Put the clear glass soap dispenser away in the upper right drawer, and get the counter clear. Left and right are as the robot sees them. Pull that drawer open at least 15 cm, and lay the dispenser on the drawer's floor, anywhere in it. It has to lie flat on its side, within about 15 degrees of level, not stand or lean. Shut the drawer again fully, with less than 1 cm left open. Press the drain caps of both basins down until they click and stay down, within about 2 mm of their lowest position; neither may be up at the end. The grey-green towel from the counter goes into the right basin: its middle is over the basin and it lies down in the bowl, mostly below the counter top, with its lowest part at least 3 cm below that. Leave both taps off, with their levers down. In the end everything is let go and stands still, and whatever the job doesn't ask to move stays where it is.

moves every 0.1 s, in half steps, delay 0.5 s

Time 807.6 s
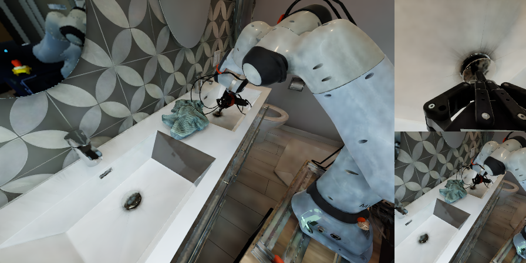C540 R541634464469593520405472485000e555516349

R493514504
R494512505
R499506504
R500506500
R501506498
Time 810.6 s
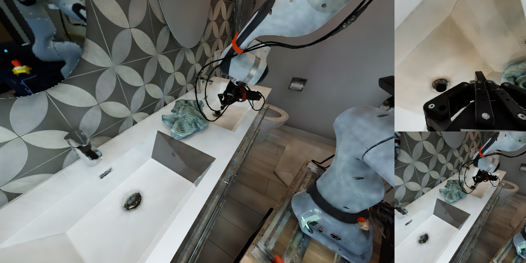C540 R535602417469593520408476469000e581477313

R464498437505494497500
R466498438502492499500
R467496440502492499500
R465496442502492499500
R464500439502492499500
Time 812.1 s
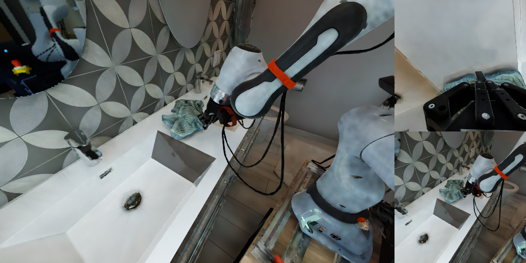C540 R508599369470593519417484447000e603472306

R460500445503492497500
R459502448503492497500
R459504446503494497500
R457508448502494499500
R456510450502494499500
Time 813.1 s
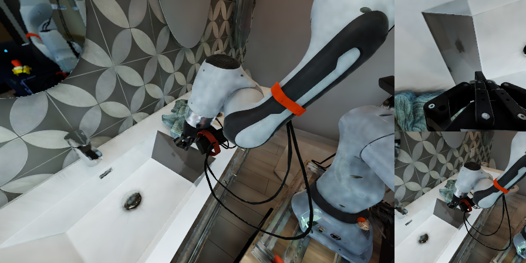C540 R487600339471594519425490435000e594472301

R446524465502498499500
R445526467502496499500
R444532471
R444532479
R443536481
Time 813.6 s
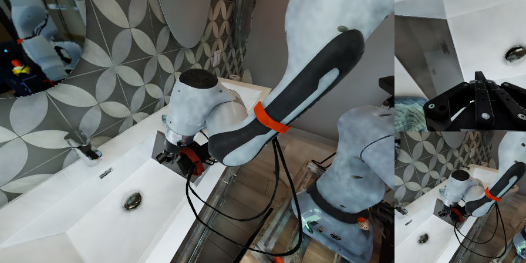C540 R474604326471594518428491431000e582474300

R443536481
R442536483
R442536485
R444540486
R446542484
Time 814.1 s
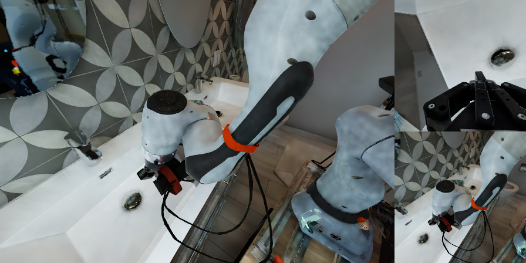C540 R460613318471594518430492429000e567480299

R448542485
R457542490
R471538494
R480532496
R484524497
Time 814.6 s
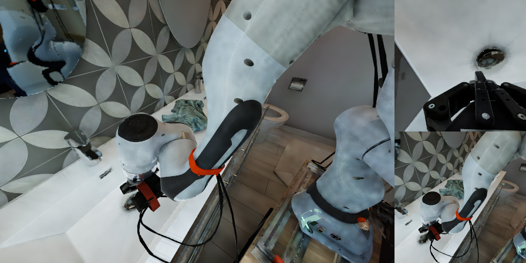C540 R446623313471594518430492429000e553490298

R486520498
R488516499
R490510499
R492510500
R492510500
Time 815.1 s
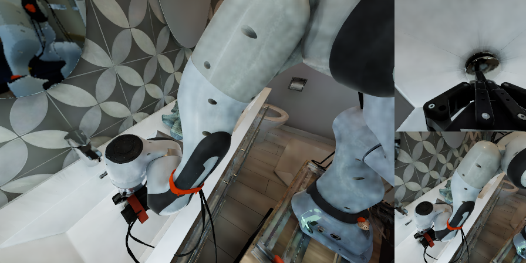C540 R438634310471594518430492429000e543499296

R492512500
R492512500
R496512499
R500512500
R502512501
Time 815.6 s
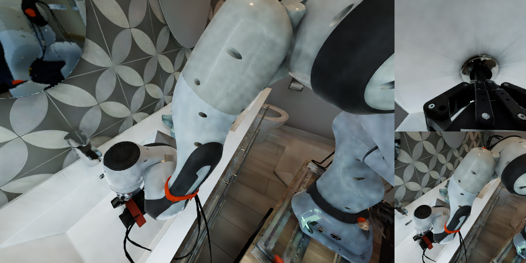C540 R436638309471594518430492429000e540503295

R502512501
R502512501
R502512501
R502512501
R502512501
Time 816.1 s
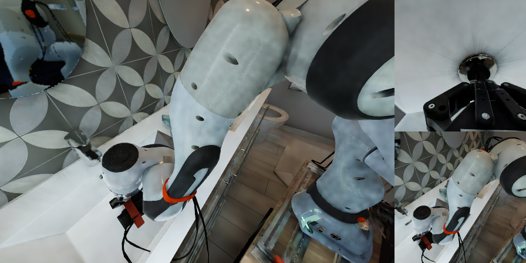C540 R435638309471594519430492429000e540503295

R512482501501506498500
R524452505499510498500
R537410515496518499540
R545386526494526500540
R549394539492532500540
R545406545490536499540
R543410552490536499540
R543408552492536498540
R544408550492538498540
R544412550490538499540
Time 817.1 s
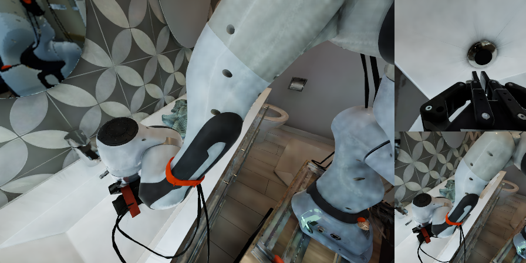C540 R442620313474595519419490442015e551492295

R538428547492532500534
R535442544494528500526
R529454542494526500518
R531454544492524500509
R532456549492526498500
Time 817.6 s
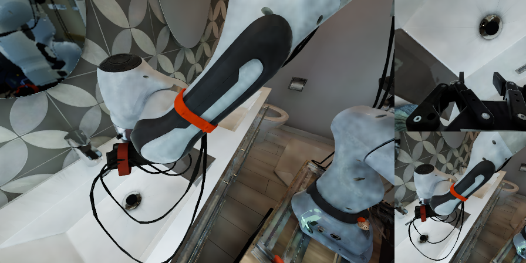C540 R452596327481596519404486475057e567480297

R532458549494526498500
R531466551494524498500
R534468554494524500500
R533472558494526500500
R531476557494526500500
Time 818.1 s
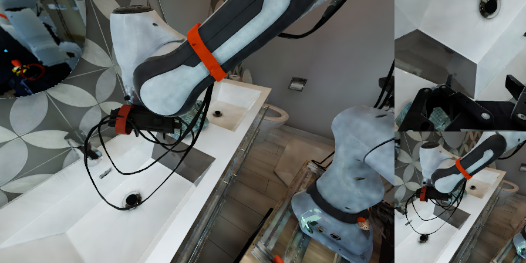C540 R461582339486598516401485502088e577476300

R531482557492524500500
R533484560492524500500
R532488561494524500500
R530490561494522498500
R528494560494522498500
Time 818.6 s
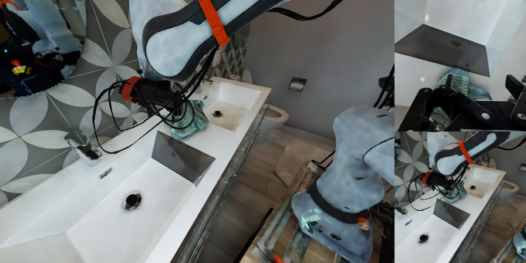C540 R469574354490599514405486526088e582475303

R528492562494524500500
R528492560494524500500
R528494554494520498500
R517496536496512499500
R511496526498510499500
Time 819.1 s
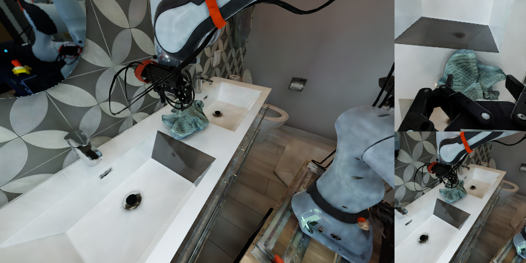C540 R477571370492599509413489548088e583475306

R514496525498510501500
R514494529498510499500
R512496524496508499500
R506496516498506499500
R507498512498506499500
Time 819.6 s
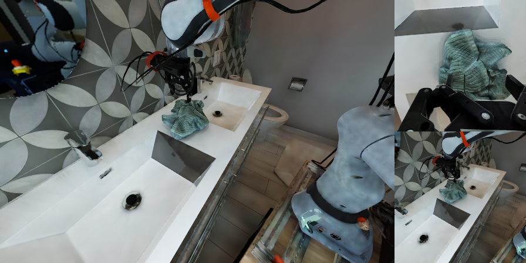C540 R483570383494600506422491562088e580476308

R507498510
R507498512498504499500
R506496514498506501500
R509496513
R504498507
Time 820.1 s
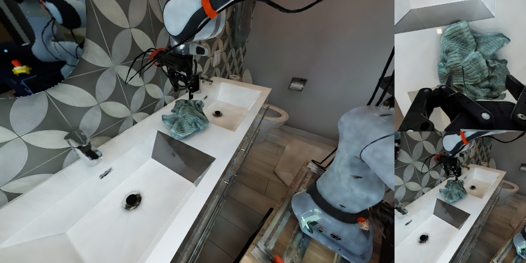C540 R486569388494600505427492568088e579476310

hold
hold
hold
hold
hold
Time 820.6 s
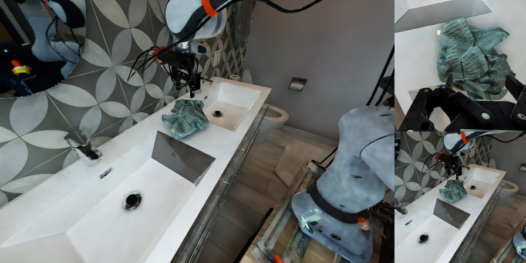C540 R487569391494600504430493571088e579477310

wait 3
R503516505
R503536511
R505560520
R504568522502498501500
R503568520
R500562513
R498540508
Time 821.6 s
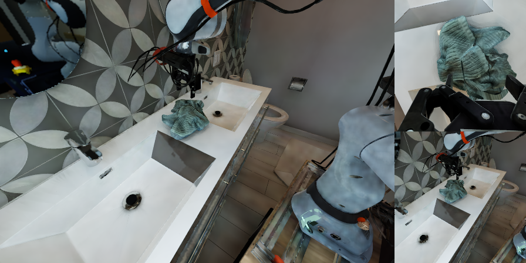C540 R488571392494600503430494571088e578477311

R496534505
R495530503
R497538503
R497532503
R498518501
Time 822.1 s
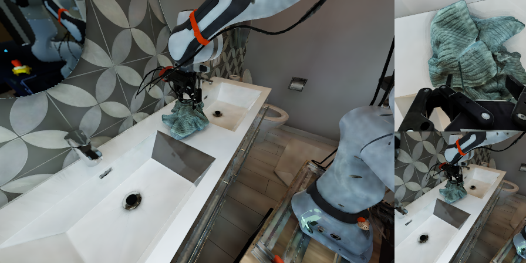C540 R489587396495600504429493570088e571480313

R498514501
R498516501
R498518501
R499516502
R498516501
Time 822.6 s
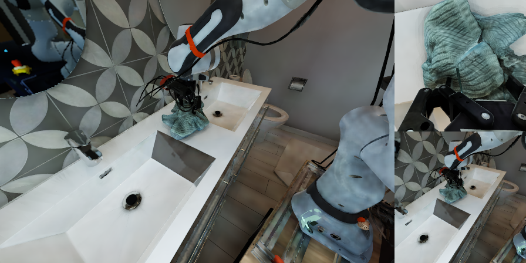C540 R488594397494600504429493570088e567482314

R498514501
R498508501
hold
hold
hold
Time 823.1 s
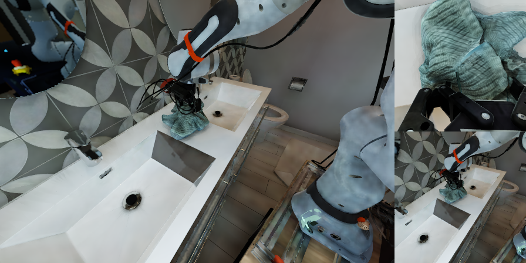C540 R488598397494600504429493570088e565483314

R501500498500500500460
R500500500500500500460
R500500500500500500460
R500500500500500500460
R500500500500500500460
R500500500500500500460
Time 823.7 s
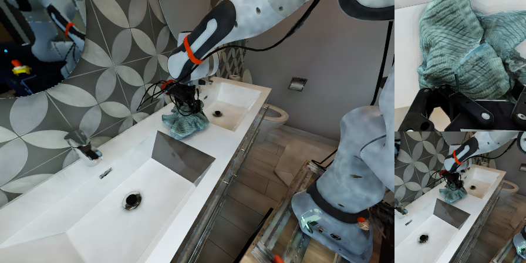C540 R488599397494600504429493570087e565484314

R500500500500500500460
R500500500500500500460
R497484503502498501465
R497470503502500501465
R503430503500500500465
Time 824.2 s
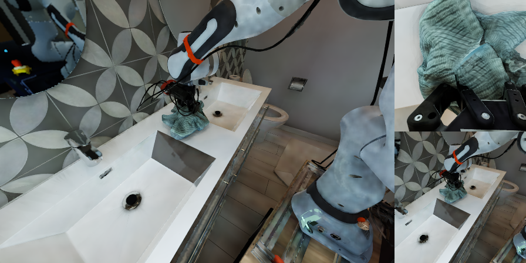C540 R488599397494600504429493570045e565484314

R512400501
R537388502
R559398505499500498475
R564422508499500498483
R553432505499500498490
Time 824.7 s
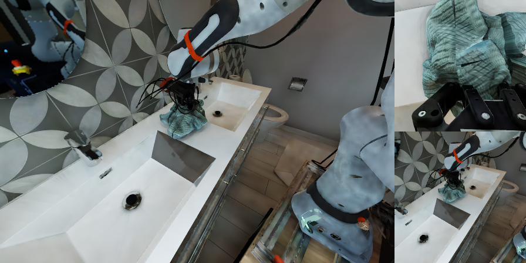C540 R487595397493600505429492570035e567482314

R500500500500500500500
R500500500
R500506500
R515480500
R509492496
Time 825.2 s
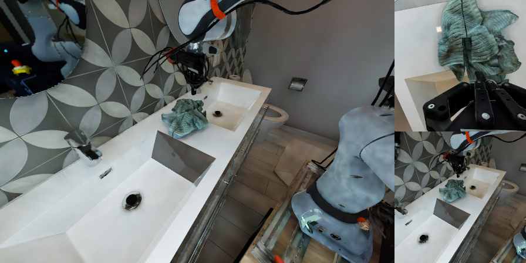C540 R498569400493600504429492570001e581476311

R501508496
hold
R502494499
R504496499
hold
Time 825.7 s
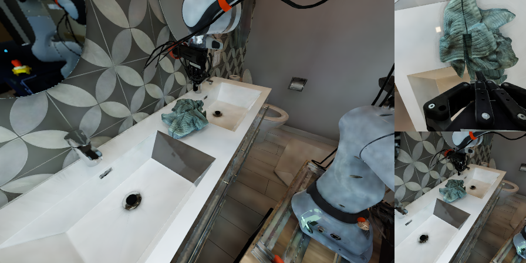C540 R499567400492600504429492570000e584475311

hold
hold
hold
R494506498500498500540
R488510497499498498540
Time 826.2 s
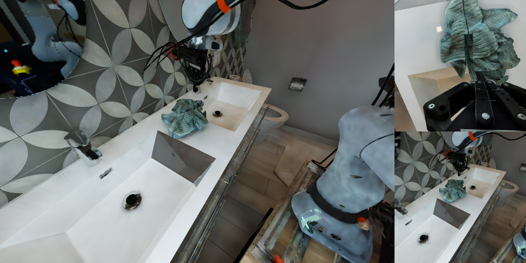C540 R499567400493600504429492570000e583475311

R479518494499498498540
R473520494497500497540
R473520492497498497540
R475518493497498497540
R473532492497498497540
R471546492497498497540
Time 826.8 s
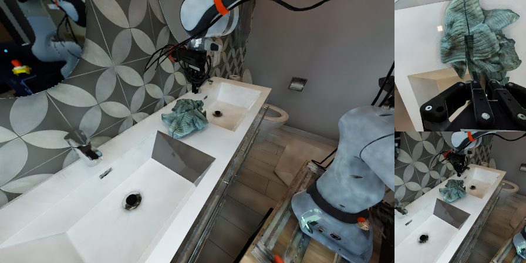C540 R498569399494600504428493569015e582476311

R478562498498498499534
R487562500499500502526
R499538502499500502517
R498530499499500502509
R494530498
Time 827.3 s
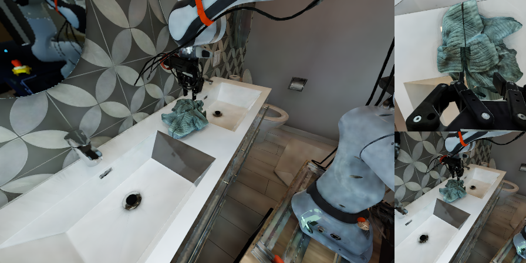C540 R491576397498600501426497568057e574479312

R498540501
R497532503
R496512501
R498510499
R498514499
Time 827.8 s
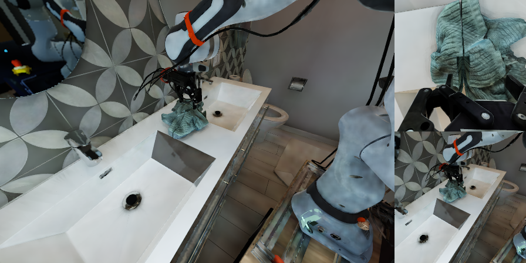C540 R489588397498600501426498567088e568482313

R498518499
R496516501
R496514501
R498514501
R498508499
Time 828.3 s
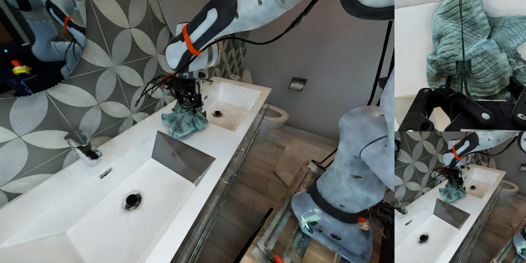C540 R489594397498600501426498567088e565484314

hold
hold
hold
R498500499500500500460
R498500499500500500460
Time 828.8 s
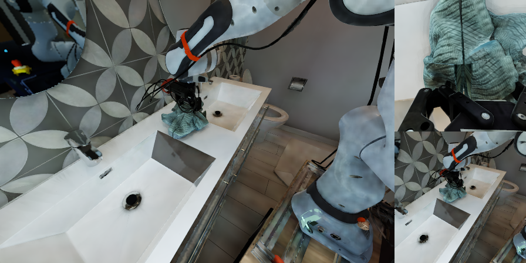C540 R489598397498600501426498567088e563485314

R498500499500500500460
R500500500500500500460
R500500500500500500460
R500500500500500500460
R500500500500500500460
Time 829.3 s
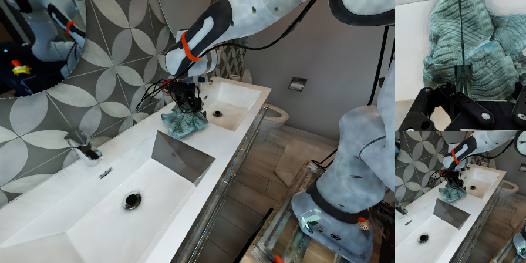C540 R489598397498600501426498567081e563485314

R500500500500500500460
R501502498500500500468
R501502498500500500468
R501502498500500500468
hold
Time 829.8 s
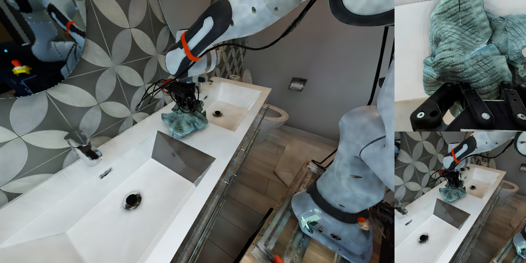C540 R489598397497600501426497567036e563485314

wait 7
R501494498
R501488498
R501478498
R501470502
R501462504
R500460506
R498462506
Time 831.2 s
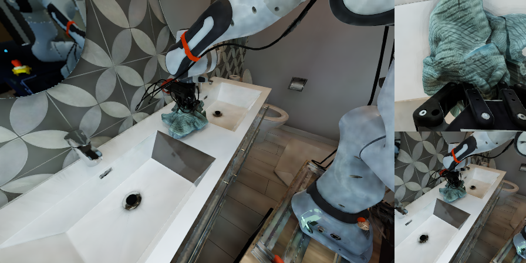C540 R489598397497600501426497567032e563485314

R501466504
R501480504
R501490504
R500496506
R498496506
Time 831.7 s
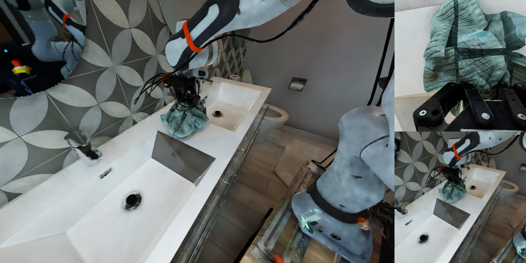C540 R489591397497600501426497567032e566483313

R498496506
R498496506
R499498504
hold
hold
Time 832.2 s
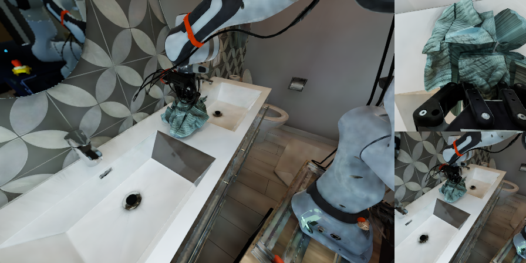C540 R489588396497600501426498567032e567482313

hold
R510490507
R521480514
R535466523
R541460524
R549466533
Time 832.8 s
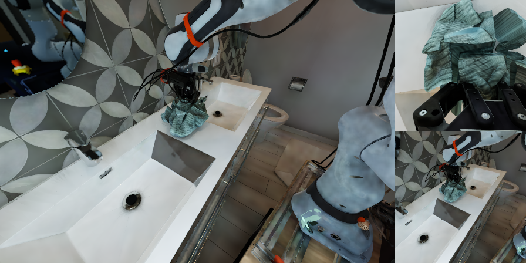C540 R489588397497600501426497567032e567482313

R551476538
R552488542501500502490
R550492542
R550498542
R552502544
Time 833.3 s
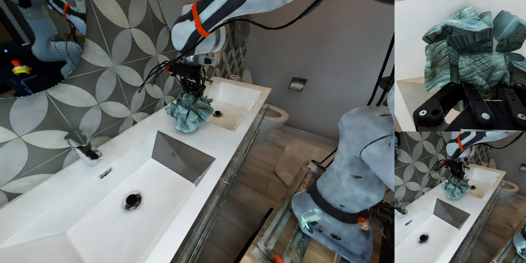C540 R496581403497600501426497568032e571480314

R550506544
R549506546
R549504546501500502490
R549502546
R549504546
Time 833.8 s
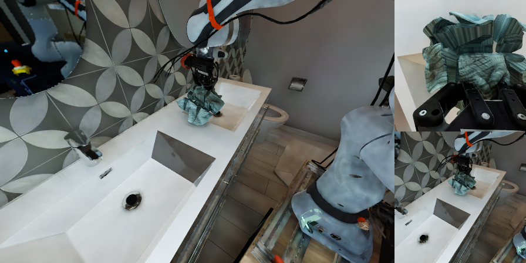C540 R510578414497600502426496568032e575479316

R547506547
R547510547499500502490
R547512547
R547518547501498504490
R545522546
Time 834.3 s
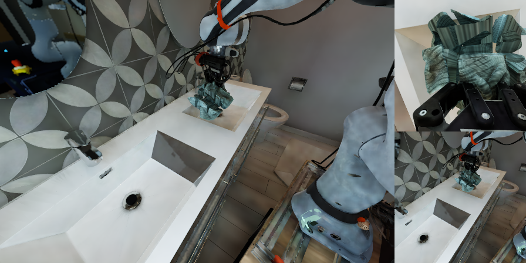C540 R524579426496600503427495568032e575480320

R538530547
R537534546
R529544544
R524546538
R510530524
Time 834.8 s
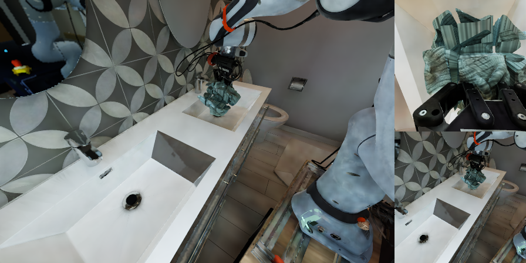C540 R537583438495600503426494568032e573484326

R506526521
R507524519
R513532520
R510526517
R499510510
